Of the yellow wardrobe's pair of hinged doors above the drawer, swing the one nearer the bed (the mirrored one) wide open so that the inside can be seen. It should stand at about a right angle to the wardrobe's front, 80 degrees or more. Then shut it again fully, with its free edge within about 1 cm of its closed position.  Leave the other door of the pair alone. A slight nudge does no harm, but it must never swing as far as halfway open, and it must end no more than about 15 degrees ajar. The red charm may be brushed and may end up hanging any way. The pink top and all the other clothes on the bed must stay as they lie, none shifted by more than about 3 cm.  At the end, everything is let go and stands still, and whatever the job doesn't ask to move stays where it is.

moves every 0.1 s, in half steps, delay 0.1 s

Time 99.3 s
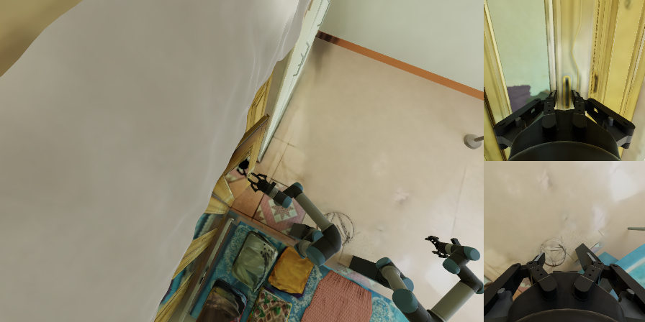C575 R845902191502600503533503406085 L512832312418500558558500582033

L443502554500462500500
L451502547500468500500
L458502538500474500500
L465502532500478500500
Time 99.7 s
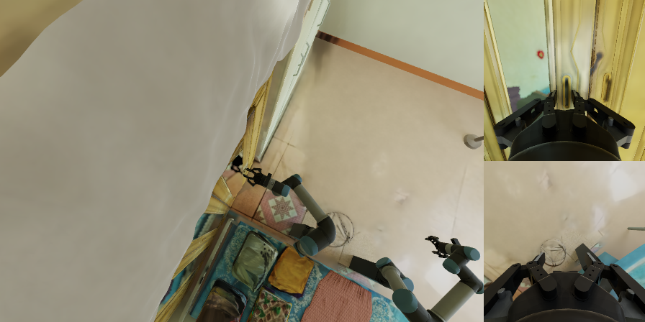C575 R845902191502600503533503406085 L504832319410500543543500590033

L470502525500482500500
L476502521500486500500
L482502518500490500500
L486502516500492500500
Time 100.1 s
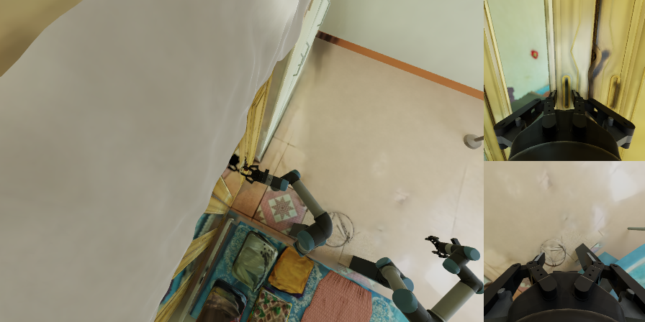C575 R845902191502600503533503406085 L500832322406500535535500594033

L491502513
L493502511
L497502508
L499502508
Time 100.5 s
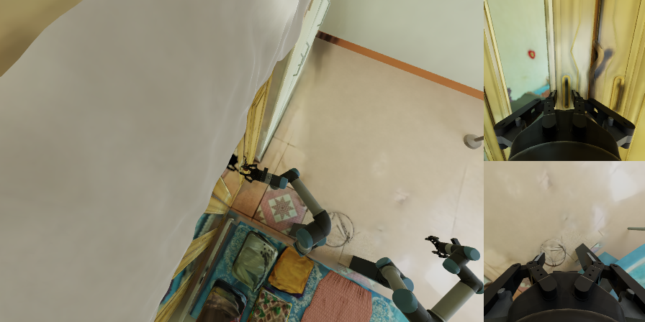C575 R845902191502600503533503406085 L499832323405499533533500595033

L501502506
L503502506
L502502504
L502502504
L502502504
L502502504
L508502501
L516502496
L537502486498500500513
L558500476500500500513
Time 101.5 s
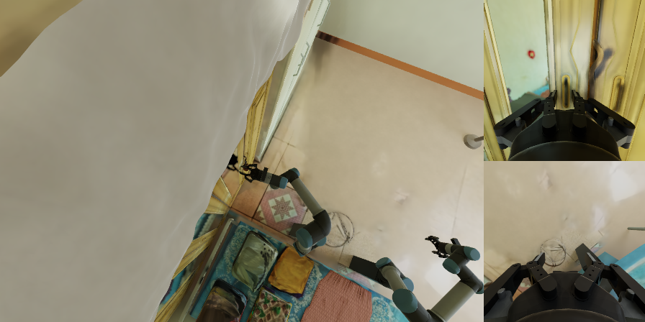C575 R845902191502600503533503406085 L499832323405500532532500595033

L586500461500500500539
L607500449500500500539
L621500441500500500540
L626500437500500500539
